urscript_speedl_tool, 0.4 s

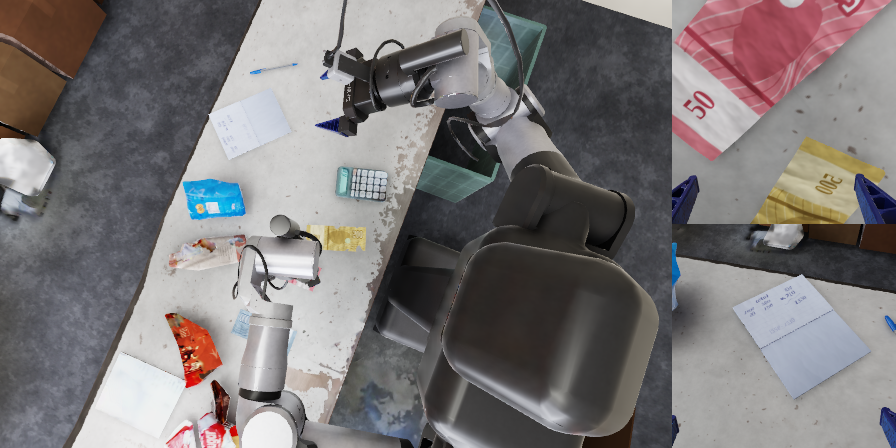R -30 688 332, -81 58 7, 9 0 100, 103. L -74 869 13, 3 100 1, -42 0 91, 83. Camera 921, 0 99 11, 100 0 0

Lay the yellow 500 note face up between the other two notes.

speedl(in_tool([0.000, 0.000, 0.000, 0.00, 0.00, 0.00]), a=5) # right
rq_move(0) # right
speedl(in_tool([-0.038, 0.055, 0.019, 0.01, -0.08, 0.63]), a=5) # left
rq_move(49) # left
